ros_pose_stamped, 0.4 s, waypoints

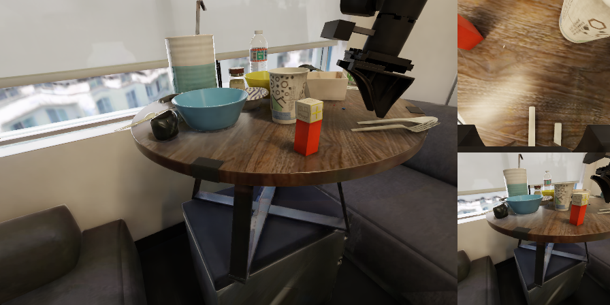R 390 23 47, 16 19 -97, 74 -68 -1, 41. Camera 207 493 189, 74 -48 -47, -57 -82 -6
pose: {position: {x: 0.3897, y: 0.0227, z: 0.0468}, orientation: {x: -0.909, y: -0.398, z: -0.115, w: 0.055}}
gripper: {position: 0.0408}

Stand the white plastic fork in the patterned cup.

pose: {position: {x: 0.3924, y: 0.0263, z: 0.0003}, orientation: {x: -0.908, y: -0.398, z: -0.118, w: 0.053}}
gripper: {position: 0.0411}
